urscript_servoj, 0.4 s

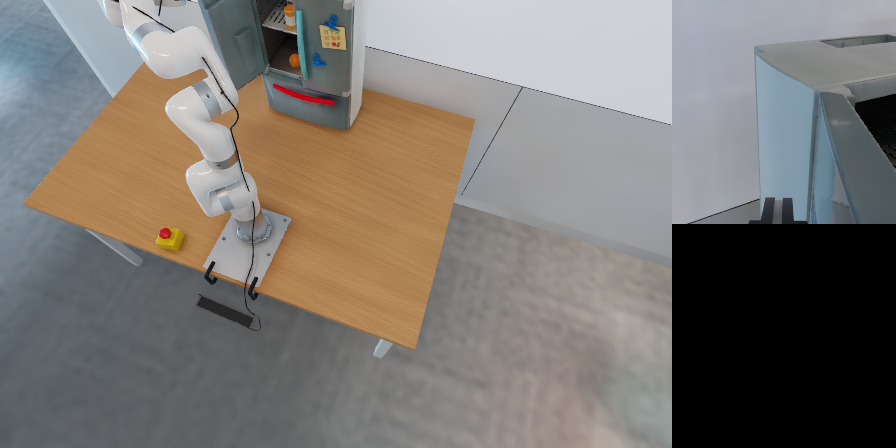R joints 48 5 12 97 -66 89 86, 458 315 555, 80 -41 -43, -46 -89 0, 0. Camera -451 -514 1257, 42 17 -89, 37 -93 -1
servoj([0.8359, 0.0849, 0.2153, 1.7003, -1.1464, 1.5494, 1.5057])
rq_move(255)

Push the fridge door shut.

servoj([0.8250, 0.0254, 0.2080, 1.6249, -1.1404, 1.5176, 1.5131])
